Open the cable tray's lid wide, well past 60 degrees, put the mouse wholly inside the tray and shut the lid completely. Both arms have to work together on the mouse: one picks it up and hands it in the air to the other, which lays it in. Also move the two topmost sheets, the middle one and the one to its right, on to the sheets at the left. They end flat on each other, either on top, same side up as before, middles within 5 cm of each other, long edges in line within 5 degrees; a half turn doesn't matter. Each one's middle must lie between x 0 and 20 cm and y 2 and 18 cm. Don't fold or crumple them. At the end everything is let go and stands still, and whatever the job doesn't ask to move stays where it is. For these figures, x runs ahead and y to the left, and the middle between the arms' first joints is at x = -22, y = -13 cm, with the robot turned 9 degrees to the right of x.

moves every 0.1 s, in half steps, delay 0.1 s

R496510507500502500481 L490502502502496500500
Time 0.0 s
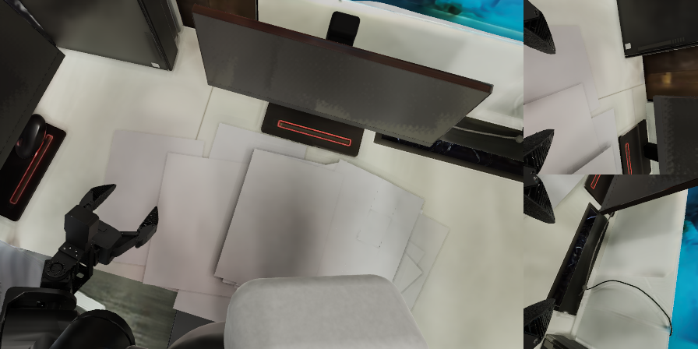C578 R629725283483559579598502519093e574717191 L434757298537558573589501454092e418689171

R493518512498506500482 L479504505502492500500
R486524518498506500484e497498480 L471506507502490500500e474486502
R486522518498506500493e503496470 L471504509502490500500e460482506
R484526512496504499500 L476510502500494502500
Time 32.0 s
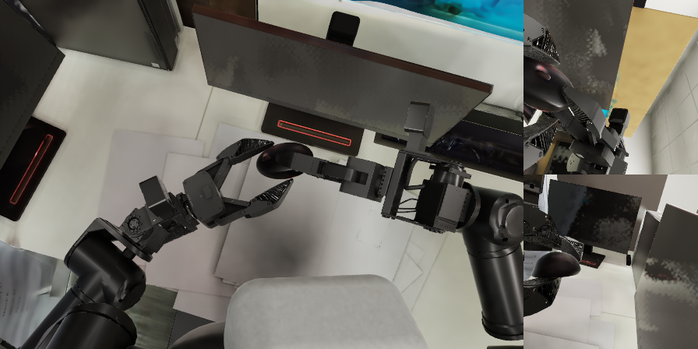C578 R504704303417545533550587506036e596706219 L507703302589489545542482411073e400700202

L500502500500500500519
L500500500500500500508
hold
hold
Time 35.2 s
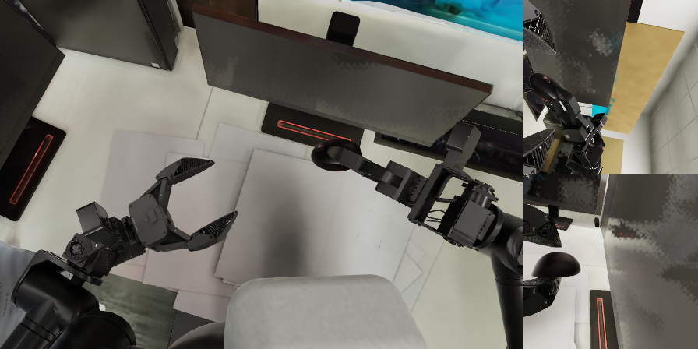C578 R539730311441558556564576489036e604703201 L486702292589489545542482411092e392683189

R734624472499532455490e542452405
R722600457499524453490e540446414
R701574448499516455490e536444429
R667550450500508461490e529448443
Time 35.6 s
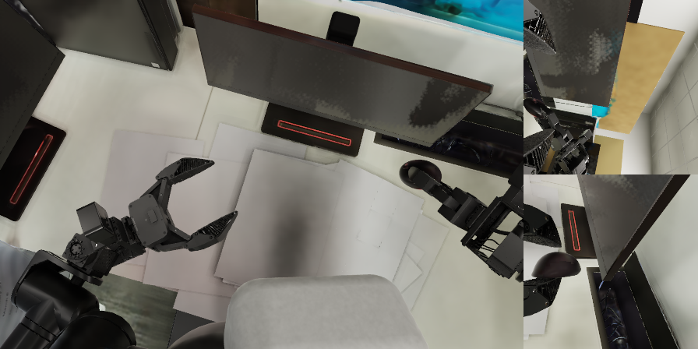C578 R583751305473572564582552477036e611694185 L486702292589489545542482411092e392683189

R624530459499502469490e523456461
R574514473498500482490e516472480
R530504488500500492490e506488490
R507502496
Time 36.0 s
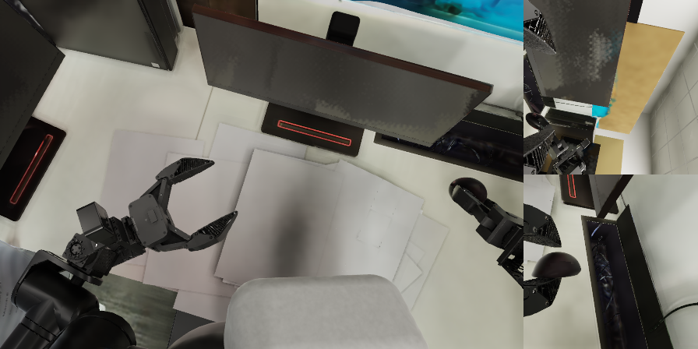C578 R601755299484576564589539476036e615687178 L486702292589489545542482411092e392683189

hold
hold
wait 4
R505500513
R508504523
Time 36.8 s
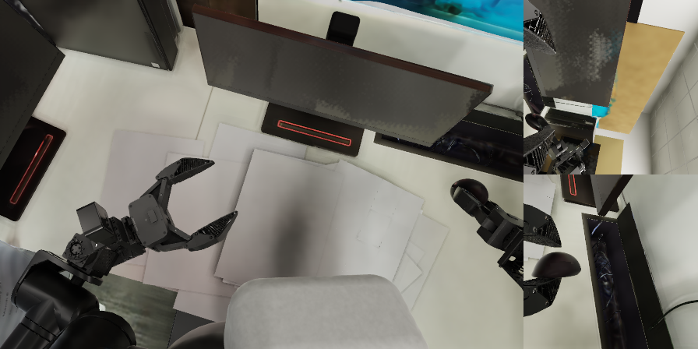C578 R601755300484575564589539476036e615688179 L486702292589489545542482411092e392683189

R511508528
R509510527
R509508529
R509508529
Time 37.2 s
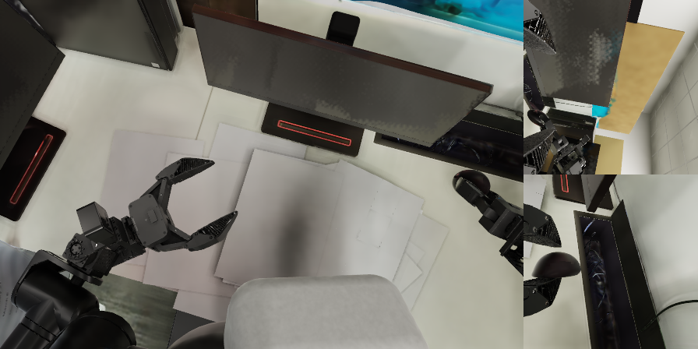C578 R603757306485575564589539476036e616689184 L486702292589489545542482411092e392683189

R509508529
R506508525
R506508525
R507508527
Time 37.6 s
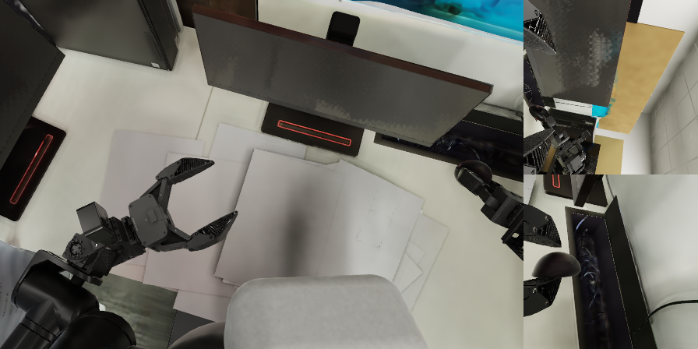C578 R605758311485575564589539476036e616690190 L486702292589489545542482411092e392683189

R507508529
R507508529
R507508529
R507508529
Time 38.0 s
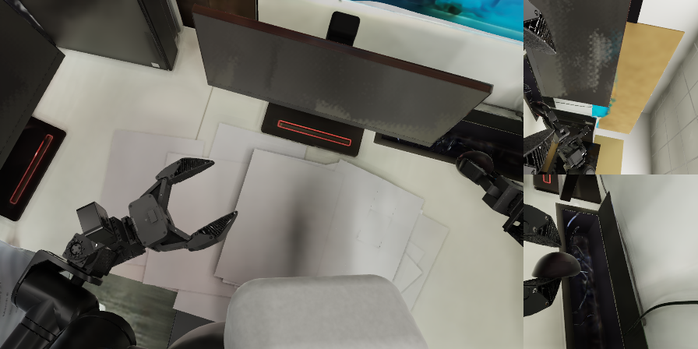C578 R606759316485575564589539476036e616691195 L486702292589489545542482411092e392683189

R507508529
R507508527
R506510525
R506510525
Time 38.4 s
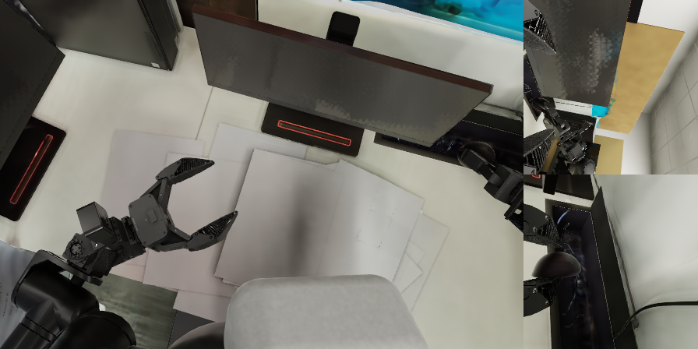C578 R608761322485575564589539476036e615692201 L486702292589489545542482411092e392683189

R507512527
R507510529
R505512528
R505510528
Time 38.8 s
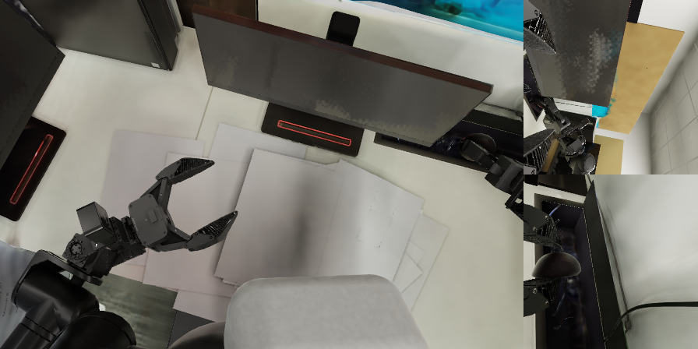C578 R610762327485575564589539476036e614693207 L486702292589489545542482411092e392683189

R505512528
R505508521
R503516514
R500526510
